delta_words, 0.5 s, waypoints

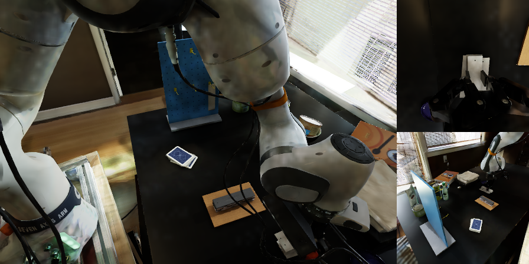R 247 599 255, 0 100 0, -35 0 94, 31. Camera 626, -2 65 76, 100 2 0

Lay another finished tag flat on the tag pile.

R left 1 up 4 away 1 tipaway 0 open 13
